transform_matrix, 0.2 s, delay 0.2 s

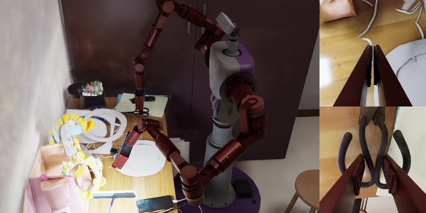R 424 -240 49, 0 0 -100, -15 -99 0, 24. L 579 219 72, 45 -14 -88, -28 -96 1, 2. Camera 501 1496 1272, -9 -82 -56, -99 11 0
right matrix: 0.989 -0.151 -0.004 0.424 -0.151 -0.989 -0.003 -0.240 -0.004 0.004 -1.000 0.049; gripper: 0.024
left matrix: 0.848 -0.277 0.451 0.579 -0.238 -0.961 -0.142 0.219 0.473 0.013 -0.881 0.072; gripper: 0.002

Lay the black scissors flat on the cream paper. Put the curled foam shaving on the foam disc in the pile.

right matrix: 0.988 -0.154 -0.003 0.427 -0.154 -0.988 -0.004 -0.239 -0.002 0.005 -1.000 0.047; gripper: 0.000
left matrix: 0.847 -0.279 0.452 0.578 -0.241 -0.960 -0.142 0.219 0.474 0.011 -0.881 0.074; gripper: 0.000
